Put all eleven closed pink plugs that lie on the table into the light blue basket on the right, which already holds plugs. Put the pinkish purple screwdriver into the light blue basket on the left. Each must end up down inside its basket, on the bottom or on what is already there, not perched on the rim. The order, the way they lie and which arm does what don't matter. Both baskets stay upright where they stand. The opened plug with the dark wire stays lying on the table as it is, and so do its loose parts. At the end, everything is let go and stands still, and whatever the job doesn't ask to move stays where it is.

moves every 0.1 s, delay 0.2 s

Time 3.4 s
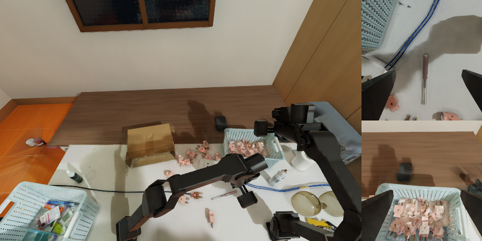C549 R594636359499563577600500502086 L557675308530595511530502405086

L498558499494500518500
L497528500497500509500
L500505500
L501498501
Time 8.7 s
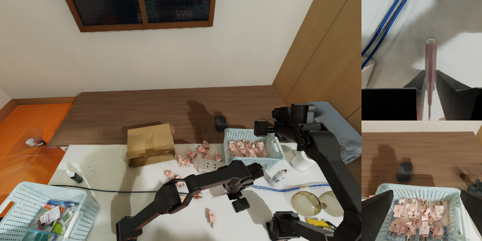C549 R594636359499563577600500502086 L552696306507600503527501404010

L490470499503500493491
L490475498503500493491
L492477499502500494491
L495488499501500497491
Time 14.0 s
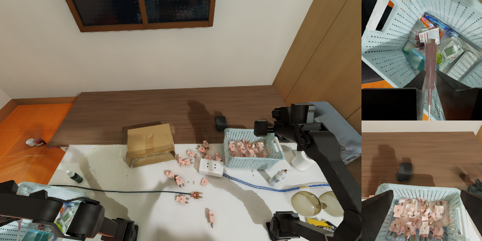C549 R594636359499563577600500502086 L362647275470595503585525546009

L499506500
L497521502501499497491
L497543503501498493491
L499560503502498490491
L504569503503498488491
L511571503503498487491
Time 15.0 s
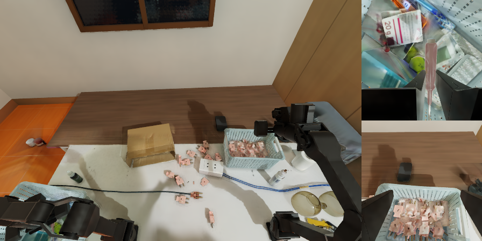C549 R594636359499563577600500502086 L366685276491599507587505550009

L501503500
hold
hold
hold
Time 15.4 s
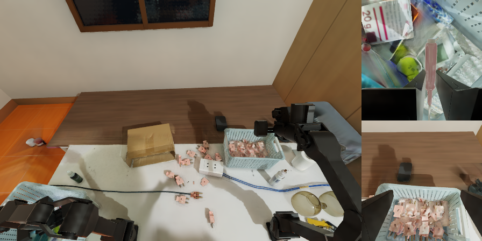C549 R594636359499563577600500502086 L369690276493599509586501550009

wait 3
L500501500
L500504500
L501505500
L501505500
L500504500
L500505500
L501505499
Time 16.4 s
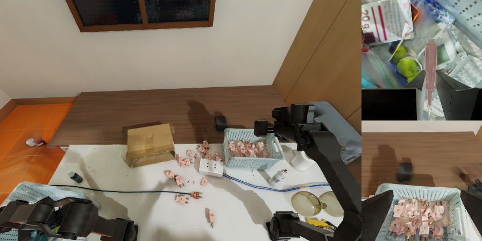C549 R594636359499563577600500502086 L369692276493599509586501550009

L501505500
L501505500
L500500500
L500500500
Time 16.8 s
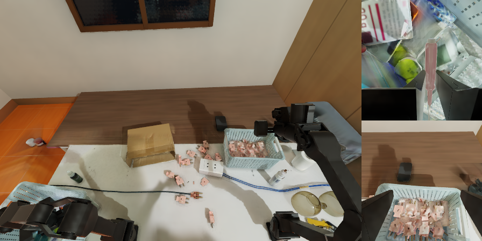C549 R594636359499563577600500502086 L369693276493599509586501550009

L500500500
hold
hold
L500500500500500500514
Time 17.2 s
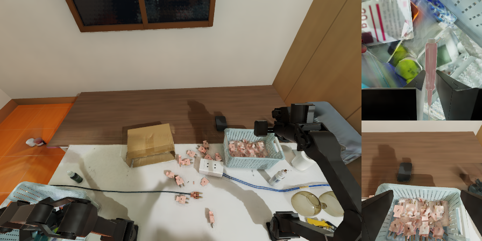C549 R594636359499563577600500502086 L368693276493599509586501550009

L500500500500500500513
L500499500500500500512
hold
L501487500
L501475500
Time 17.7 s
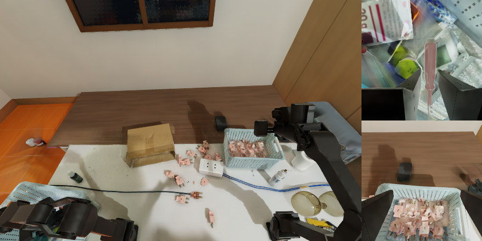C549 R594636359499563577600500502086 L368693276493599509586501550020

L501463500
L502457499
L501453499498501505520
L500452499497502509520
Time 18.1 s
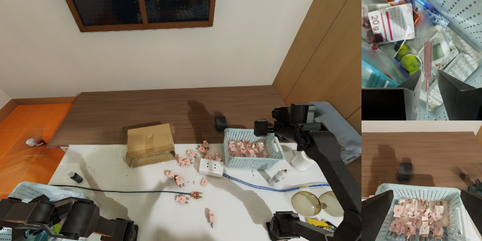C549 R594636359499563577600500502086 L369683276493599509586501550020

L500455499496503511509
L500459499495503510500
L502465499496502506500
L502470499
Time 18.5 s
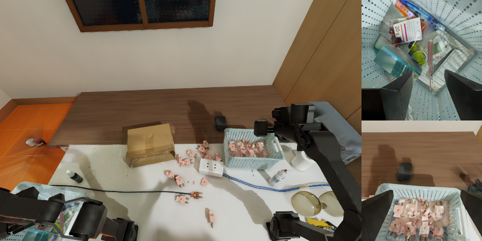C549 R594636359499563577600500502086 L368664276483598505587513548040

L500483499
L500494500
hold
hold
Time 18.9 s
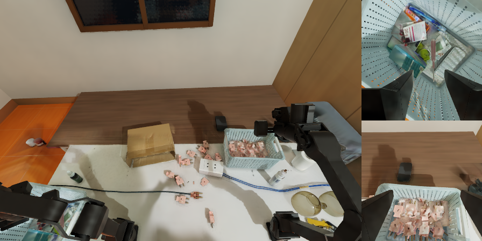C549 R594636359499563577600500502086 L369655276479598503587518546040

hold
R497501502499499499500
R489505506497494497500
R478510512494488495500
R467515517491482492500
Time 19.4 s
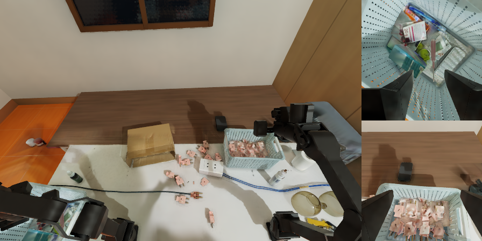C549 R593636360498564577600499504086 L369655276479598503587517546040

R455520520489476490500
R444527520488472488500
R435533518488468486500
R428539513487465485500
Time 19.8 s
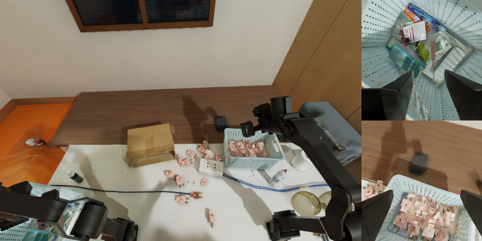C549 R578643366487574566594489531086 L369655276479598503587517546040

R423544507487462486500
R420549498488461486500
R421551489489460486500
R424553481489461487500
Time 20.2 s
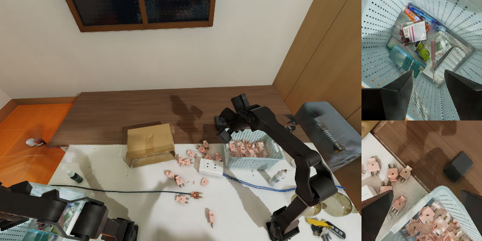C549 R549659370476587542564482575086 L369655276479598503587517546040

R430552475490463489500
R439549471491467490500
R449544470493470492500
R461537472494476493500
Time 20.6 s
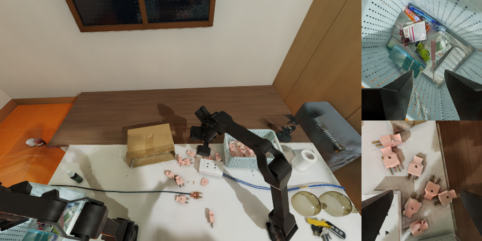C549 R519680362476596515514488598086 L369655276479598503587517546040

R472528478495482495500
R484517487497490497500
R494507494499496499500
R499502498
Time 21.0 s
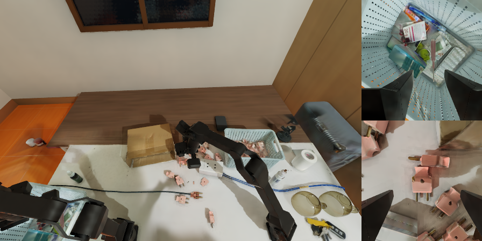C549 R504694351482598501482496598086 L369655276479598503587517546040

hold
hold
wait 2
R501501500500500500460
R503503500499501500460
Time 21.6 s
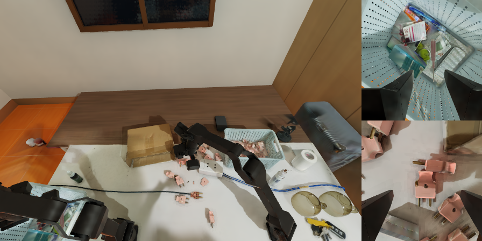C549 R503695350483599500480497598086 L369655276479598503587517546040

R505503500499501499475
R504503500
R504503500500500500511
R504504500
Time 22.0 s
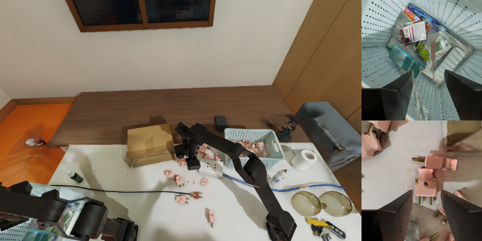C549 R505696350483599499481498598042 L369655276479598503587517546040

R501504500
R500505500
R500505500
R500505500
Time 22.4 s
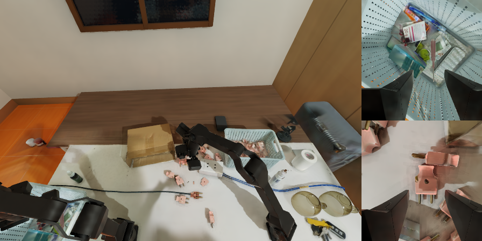C549 R506697350483599500482497598046 L369655276479598503587517546040

R500506500
R500505500
R500505500
R500505499
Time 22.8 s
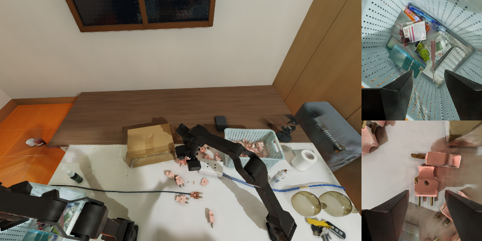C549 R505699351483599500482497598046 L369655276479598503587517546040

R499505499
R499505500
R499505500
R499504500
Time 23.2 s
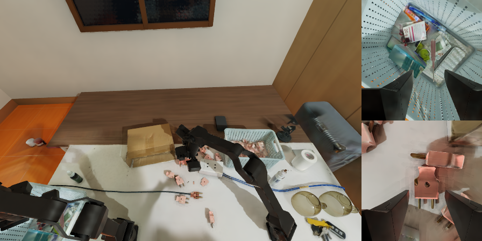C549 R505701350483599500481497598046 L369655276479598503587517546040

R499505499
R499505499
R499506500
R500504500
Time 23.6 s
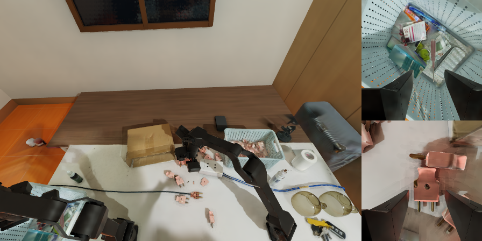C549 R505702350483599500481497598046 L369655276479598503587517546040

R501505500
R501505500
R500505500
R499503500
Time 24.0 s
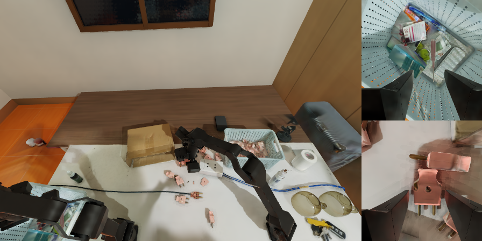C549 R505704350483599499481497598046 L369655276479598503587517546040

R500504500
R501505500
R500500500
hold
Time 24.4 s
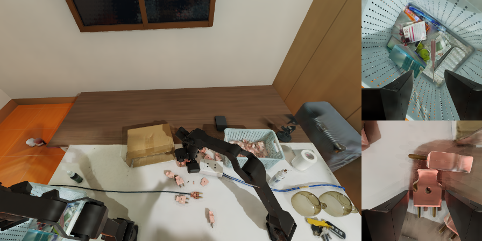C549 R505705350483599500481497598046 L369655276479598503587517546040

hold
hold
hold
R501500501500500500473
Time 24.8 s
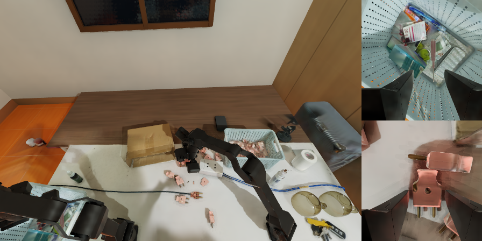C549 R504705350483599499481497598046 L369655276479598503587517546040

R500498499500500499473
R501498499500500499486
R500500501500500500492
R500499501500500500492
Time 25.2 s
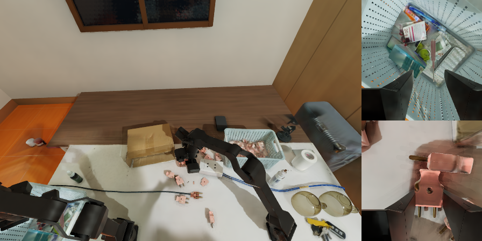C549 R505705350483599499481498598028 L369655276479598503587517546040

R500498500500500500492
R501493500
R502489501
R504479501
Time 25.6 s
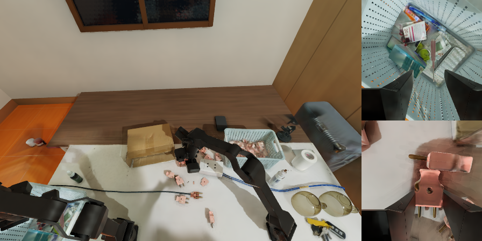C549 R505704350484599499481498598028 L369655276479598503587517546040

R505472501
R515466500501504501490
R525464499501509501490
R534466499502514501490
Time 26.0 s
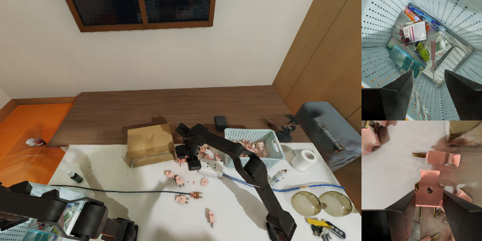C549 R507696350484599499482498598028 L369655276479598503587517546040

R537467498503518501490
R538469498503519501490
R538469498503519502490
R538470498503519502490
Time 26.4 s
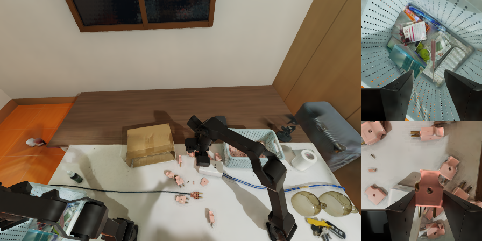C549 R520682350483598506502495600027 L369655276479598503587517546040

R537471498503519501490
R536471498502519501490
R535471498502519501490
R535472498503519501490
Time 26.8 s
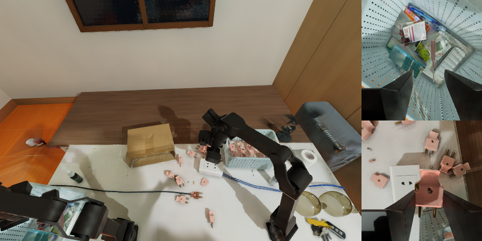C549 R535670350484598514528491596027 L369655276479598503587517546040

R534472498503518501490
R531476498502517500490
R528478498502516500490
R515487499502509500490
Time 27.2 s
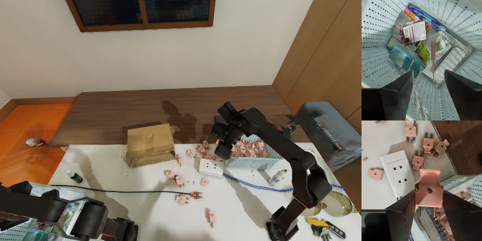C549 R549659349487597521552488585027 L369655276479598503587517546040

R505495500
hold
hold
hold
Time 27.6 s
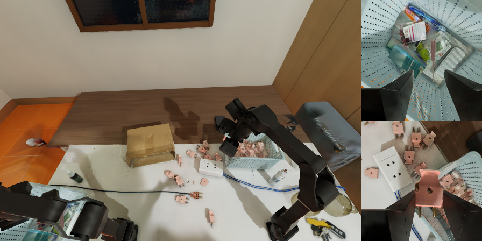C549 R554654349490597524561487578027 L369655276479598503587517546040

hold
R505504502499504501490
R518517508496514501490
R537534512492527501490
R553548511489539501490
R562555505488545501490
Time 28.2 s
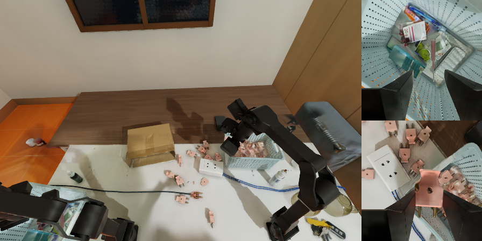C549 R559659351492597522570490570027 L369655276479598503587517546040

R563556497489546501490
R558551489490543501490
R546540486492535501490
R528525489495522501490
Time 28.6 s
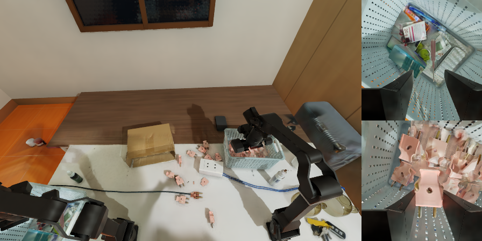C549 R580678352500600510597497526027 L369655276479598503587517546040

R511510495498509500490
R502502499
hold
hold
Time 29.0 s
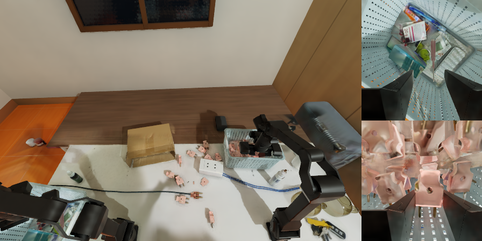C549 R593689347502600501600498492027 L369655276479598503587517546040

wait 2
R500503500
R500506500
R500504500500501500514
R500501500500500501514
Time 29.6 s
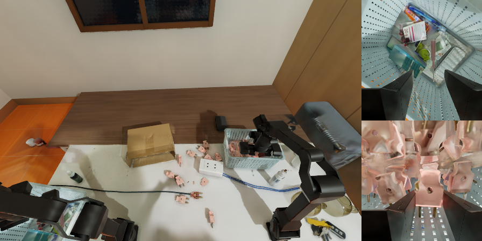C549 R593689347502600501600498492027 L369655276479598503587517546040

R500500500500500500510
hold
R497487500500499500500
R495475501
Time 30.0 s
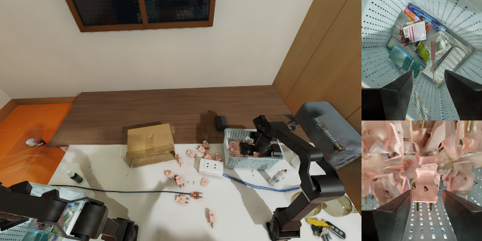C549 R593690347502600501600498492039 L369655276479598503587517546040

R484466503503494500500
R474465505505491500500
R467464506506488501508
R464464507505488501508
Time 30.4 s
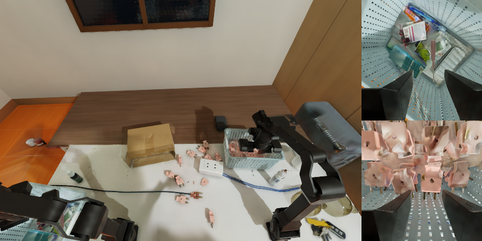C549 R589680348502600503600498497038 L369655276479598503587517546040

R462465507505488501500
R461467507505488501500
R465471506505489502500
R468473505505490502500
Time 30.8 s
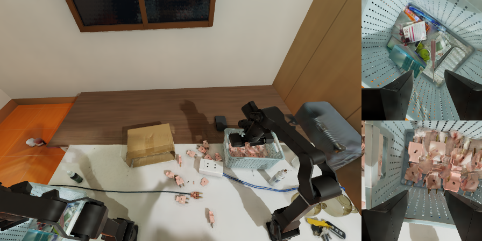C549 R576668350500599510599499511047 L369655276479598503587517546040

R473476505504492502500
R476478504503493501500
R487489502502496500500
R495497501
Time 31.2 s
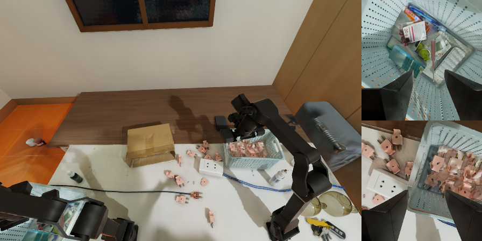C549 R562656353495599516597501526047 L369655276479598503587517546040

hold
hold
hold
R490505506500496500500
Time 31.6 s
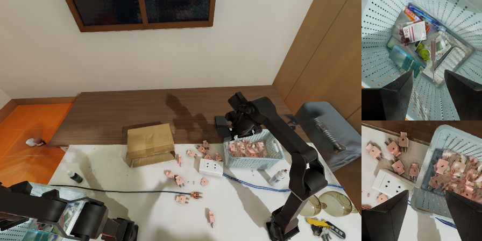C549 R559654353494598517596501528047 L369655276479598503587517546040

R467525517500483499500
R436551526500468498500
R414572526500458498500
R408581515500456498500
R419575503501462498500
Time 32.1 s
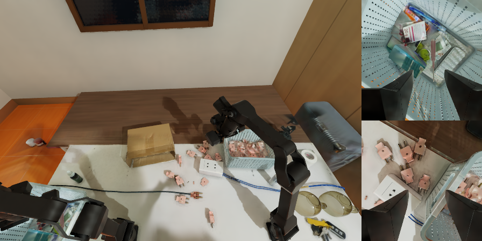C549 R542668360491598515584499555047 L369655276479598503587517546040

R447552497501475499500
R478522498500489500500
R496503500
hold
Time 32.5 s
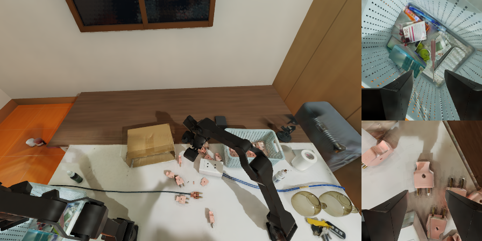C549 R515694361487599510551498586047 L369655276479598503587517546040

hold
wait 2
R498504499500499500500
R496509499500498500500
R496512499
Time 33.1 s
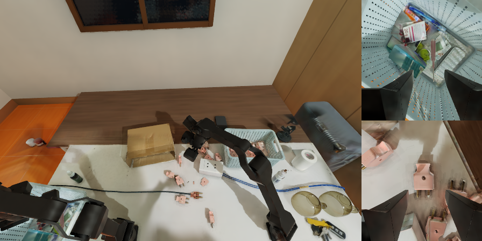C549 R515694361487599510551498586047 L369655276479598503587517546040

R497513500500498500500
R498512501
R497512501
R497513501
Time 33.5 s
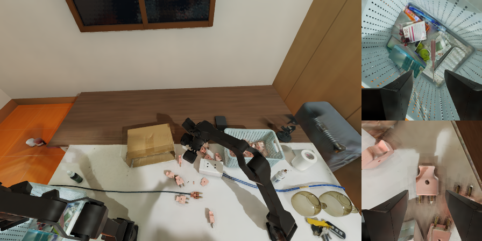C549 R514699361487599510548498587047 L369655276479598503587517546040

R498513501
R499509501500500499472
R500505500500501499472
R499502500500500500487
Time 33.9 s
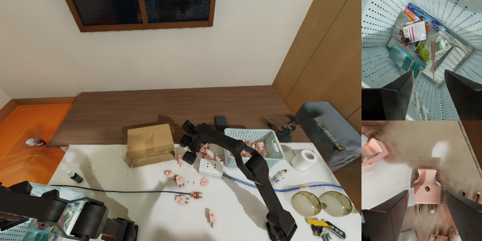C549 R513703362487599509548498588040 L369655276479598503587517546040

R500501500500500500492
R500499499500500500492
R501498500500500500492
R501495499
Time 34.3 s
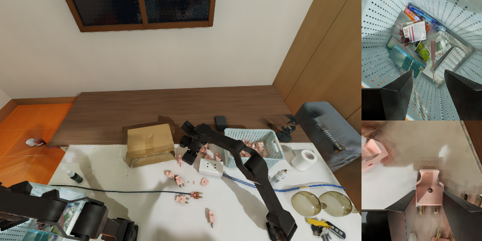C549 R513704362487599510548498588028 L369655276479598503587517546040

R502490499
R503480498
R504473497
R515468497501503501490
R524465499502506501490
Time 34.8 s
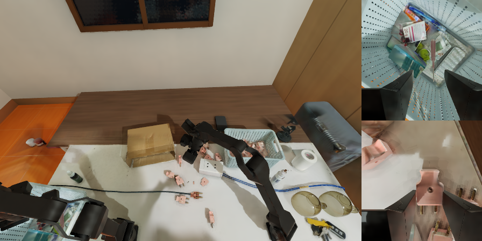C549 R513698361487599509548498587028 L369655276479598503587517546040

R534466499503511502490
R537466500504513503490
R540467499504515503490
R540466500505515503490
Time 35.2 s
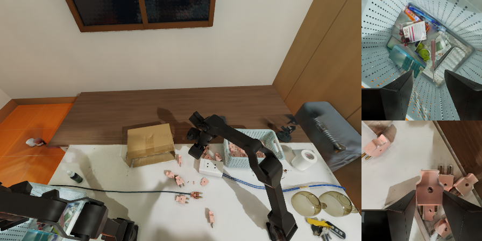C549 R524685361486598513557497582027 L369655276479598503587517546040

R540466500505515503490
R541467500505515503490
R538468500505515503490
R534472499504514503490
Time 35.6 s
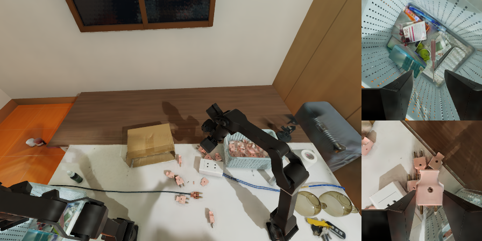C549 R539671361485596523573495568027 L369655276479598503587517546040

R528476500503512502490
R525479500503510501490
R514488500502506500490
R505496499
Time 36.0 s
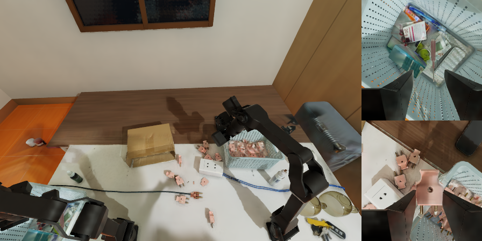C549 R552660362487594531584494554027 L369655276479598503587517546040

hold
hold
hold
hold
